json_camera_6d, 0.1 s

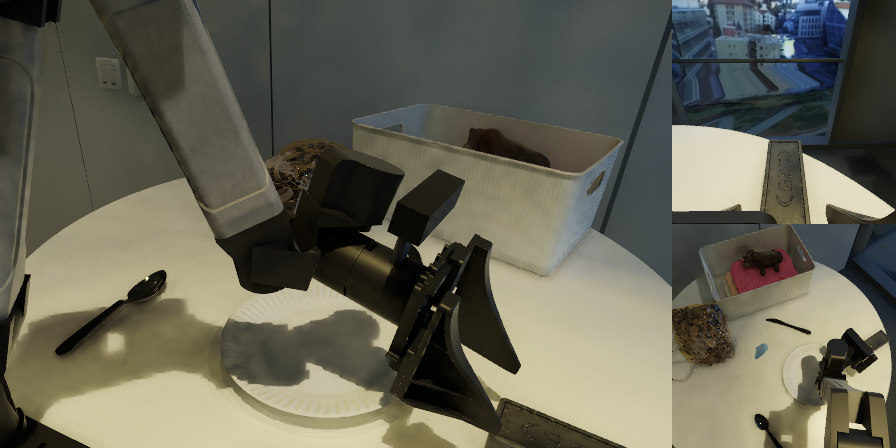R 134 139 388, 84 43 -33, -49 35 -80, 74. Camera 342, 4 -90 -43
{"arm": {"position": [0.134, 0.139, 0.388], "rotation": [0.226, -0.834, -0.503, -0.493, 0.347, -0.798], "gripper": 0.074}}

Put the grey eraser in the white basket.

{"arm": {"position": [0.153, 0.167, 0.392], "rotation": [0.220, -0.836, -0.503, -0.493, 0.349, -0.797], "gripper": 0.074}}
